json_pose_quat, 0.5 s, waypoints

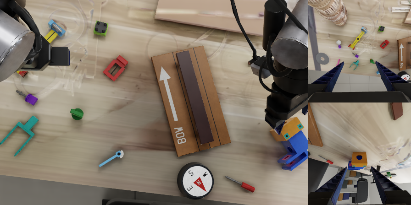R 256 -165 72, -36 -30 -88, 65 -76 -1, 76. L 291 389 180, 17 2 -98, 11 -99 0, 103. Camera 126 220 847, 17 -10 -98, 9 -99 12
{"right": {"position": [0.256, -0.165, 0.072], "rotation": [0.080, 0.909, 0.339, -0.228], "gripper": 0.076}, "left": {"position": [0.291, 0.389, 0.180], "rotation": [0.004, -0.995, -0.054, -0.087], "gripper": 0.103}}

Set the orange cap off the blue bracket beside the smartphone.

{"right": {"position": [0.253, -0.169, 0.059], "rotation": [0.081, 0.911, 0.339, -0.220], "gripper": 0.068}}
